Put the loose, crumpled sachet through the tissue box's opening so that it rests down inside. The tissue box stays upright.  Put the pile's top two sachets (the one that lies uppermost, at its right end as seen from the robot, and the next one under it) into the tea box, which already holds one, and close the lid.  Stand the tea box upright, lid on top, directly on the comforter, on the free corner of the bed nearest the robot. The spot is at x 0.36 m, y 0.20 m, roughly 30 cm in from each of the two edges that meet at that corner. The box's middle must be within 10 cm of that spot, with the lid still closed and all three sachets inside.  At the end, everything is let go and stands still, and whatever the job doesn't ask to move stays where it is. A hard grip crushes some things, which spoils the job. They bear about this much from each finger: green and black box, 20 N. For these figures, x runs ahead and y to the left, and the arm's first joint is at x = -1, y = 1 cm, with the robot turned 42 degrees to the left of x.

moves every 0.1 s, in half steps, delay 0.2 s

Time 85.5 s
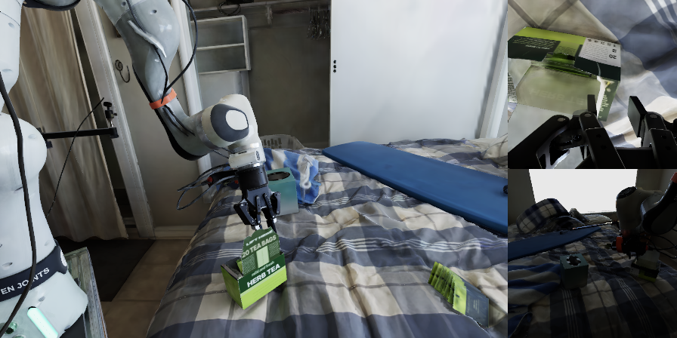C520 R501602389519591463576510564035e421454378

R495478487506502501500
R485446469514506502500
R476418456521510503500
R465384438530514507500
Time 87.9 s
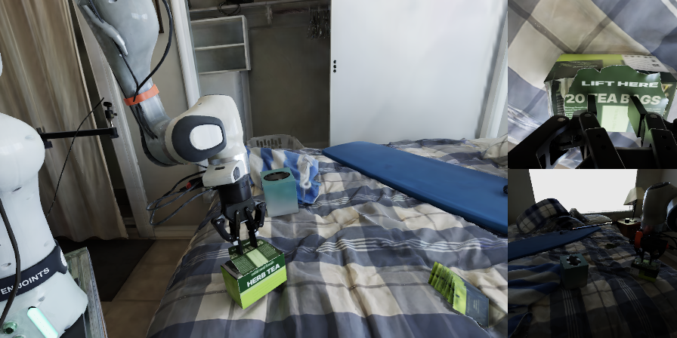C520 R489604380513598483583499555035e418448364

R518508499
R518508499
R518508499
R518508499
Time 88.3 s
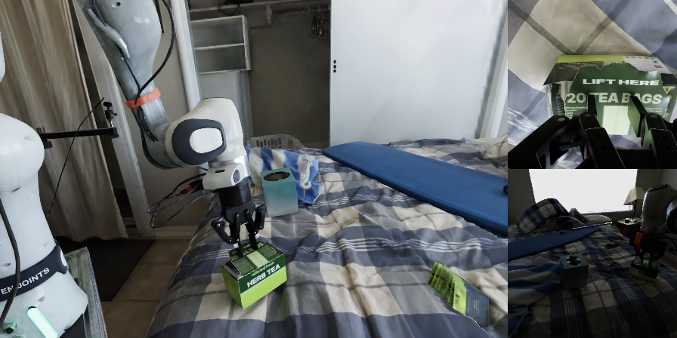C520 R489605380513598483584499555035e419448366

R514508498
R511508496
R506506496
R506506496
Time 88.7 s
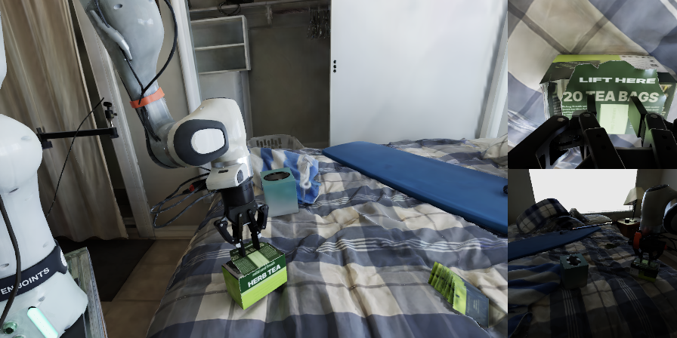C520 R490605380512598483583499555036e420449367

R507506494
R507506494
R507504494
R507504494
R506504496
R506504496
R506504496
R506504496
R506490496
R506474496
R503436497
R499398497
R489364504
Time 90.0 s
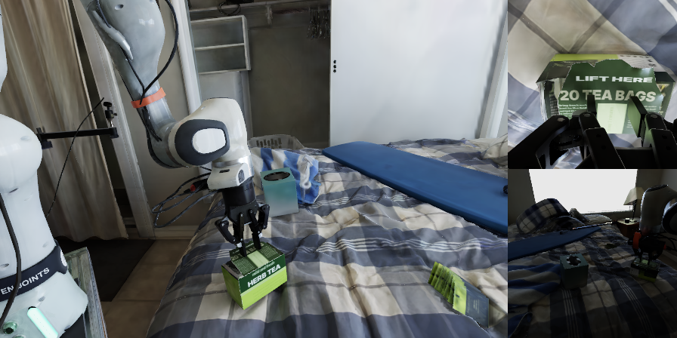C520 R491605380513598483583499556036e419448365

R478344510
R472362509506504501500
R468388503508504501500
R468430499506504501500
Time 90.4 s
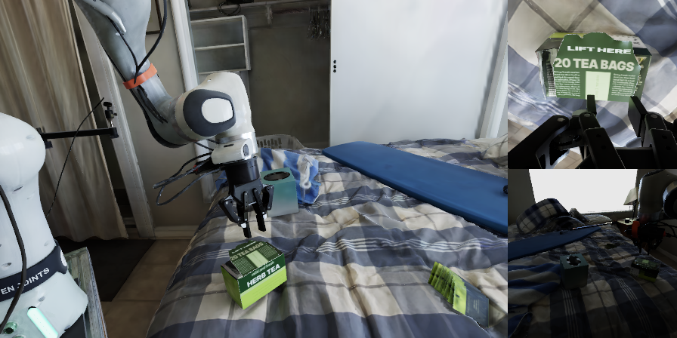C520 R494590380513597480582500557036e414444354

R470462493
R474484490
R472496489
R475498488
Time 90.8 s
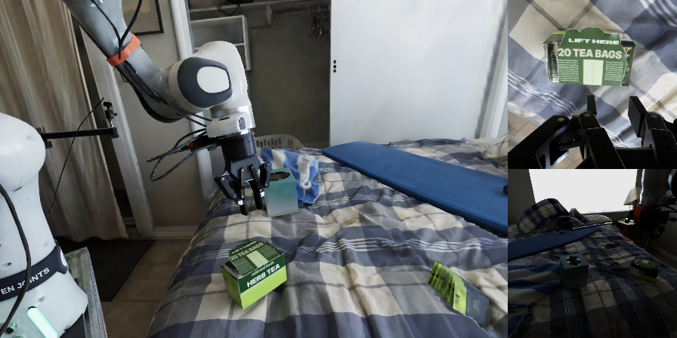C520 R494579382514598483582498557036e408442341

R475498488
R477496492
R483494499
R488494503
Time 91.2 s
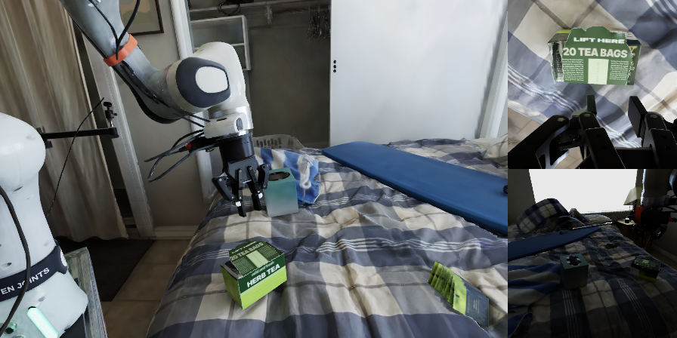C520 R492579380513597482583499556036e408442340

R494496504
hold
hold
R504502500
